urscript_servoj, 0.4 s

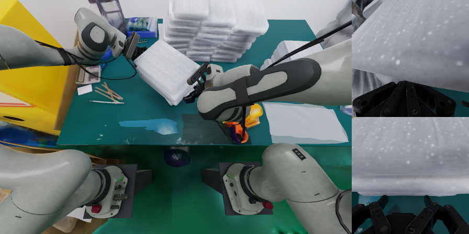R joints 111 -20 -81 -161 24 193 -50, 430 -79 159, 39 45 -80, 75 -67 -1, 88. L joints -126 -57 111 -108 11 136 116, 627 135 171, -4 -69 -72, -81 45 -38, 0. Camera 70 -1 706, 38 -1 -93, -2 -100 0
servoj([1.9309, -0.3572, -1.4104, -2.8125, 0.4273, 3.3661, -0.8812]) # right
rq_move(0) # right
servoj([-2.2032, -0.9980, 1.9324, -1.8862, 0.1961, 2.3675, 2.0252]) # left
rq_move(255) # left

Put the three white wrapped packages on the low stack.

servoj([2.2644, -0.2576, -1.6677, -2.6940, 0.5198, 3.4200, -0.7462]) # right
servoj([-2.4089, -1.1510, 1.9600, -1.5389, 0.2032, 2.1626, 2.1517]) # left
